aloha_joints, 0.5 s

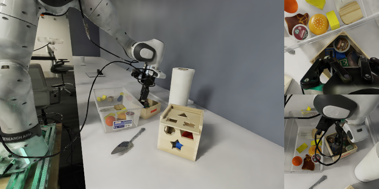R joints 17 16 -16 -113 9 117 21, 543 40 64, -21 5 -98, 38 92 -3, 59. Camera 205 -629 374, 43 84 -33, 90 -44 5
[0.304, 0.279, -0.272, -1.979, 0.149, 2.039, 0.363, 0.67]

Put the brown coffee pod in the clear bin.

[0.307, 0.272, -0.264, -2.026, 0.152, 2.083, 0.365, 0.67]
